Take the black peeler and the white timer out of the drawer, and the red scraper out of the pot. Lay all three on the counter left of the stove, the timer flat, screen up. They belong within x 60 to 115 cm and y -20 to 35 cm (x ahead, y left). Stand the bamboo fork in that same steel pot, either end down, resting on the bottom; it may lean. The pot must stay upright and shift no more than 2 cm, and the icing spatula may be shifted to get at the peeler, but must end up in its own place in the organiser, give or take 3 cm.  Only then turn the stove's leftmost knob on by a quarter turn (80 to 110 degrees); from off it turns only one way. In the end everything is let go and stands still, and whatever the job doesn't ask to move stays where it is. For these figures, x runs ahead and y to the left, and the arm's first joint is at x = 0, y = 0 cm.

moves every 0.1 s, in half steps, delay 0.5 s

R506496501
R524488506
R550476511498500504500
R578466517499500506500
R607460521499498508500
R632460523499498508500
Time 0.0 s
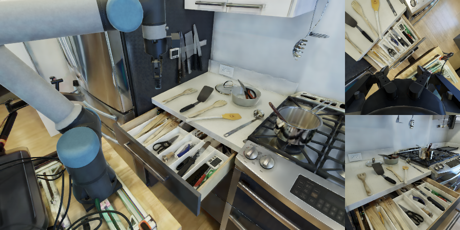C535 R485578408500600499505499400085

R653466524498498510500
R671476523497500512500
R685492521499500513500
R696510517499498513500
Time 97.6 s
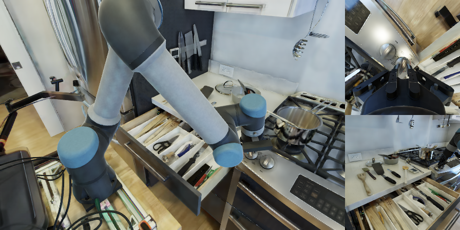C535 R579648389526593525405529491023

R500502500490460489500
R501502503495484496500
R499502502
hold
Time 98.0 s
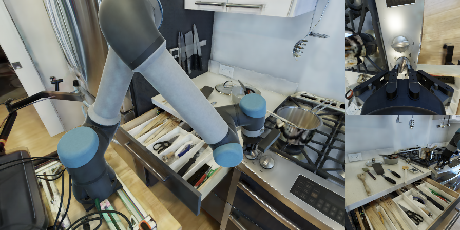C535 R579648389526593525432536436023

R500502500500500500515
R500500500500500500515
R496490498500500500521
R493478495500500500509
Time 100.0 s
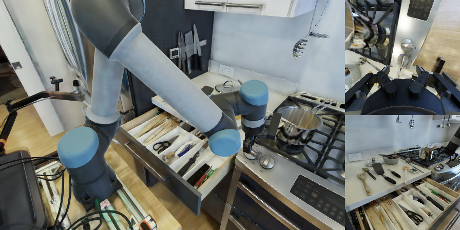C535 R575634386526593525452535420080

hold
hold
hold
hold
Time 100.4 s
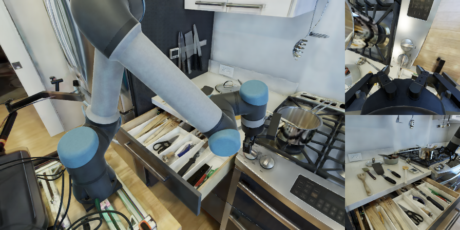C535 R575634386526593525452535420080

hold
hold
hold
hold
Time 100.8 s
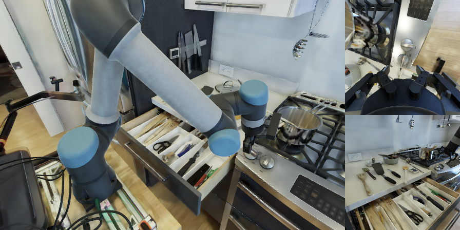C535 R575634386526593525452535420080

done
